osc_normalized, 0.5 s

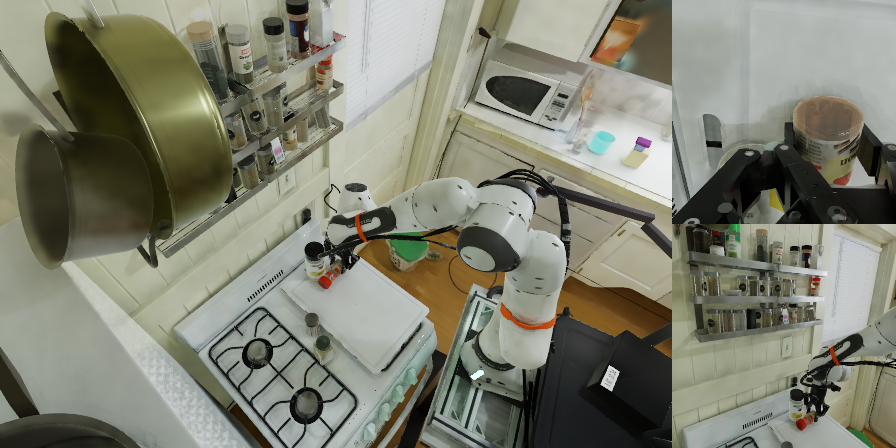R 558 -26 90, 4 26 -97, -99 15 0, 46. Camera 228 571 1165, 31 -55 -77, -87 -49 0

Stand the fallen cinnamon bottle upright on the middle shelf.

[-0.268, 0.037, 0.057, 0.000, 0.000, 0.000, 0.88]
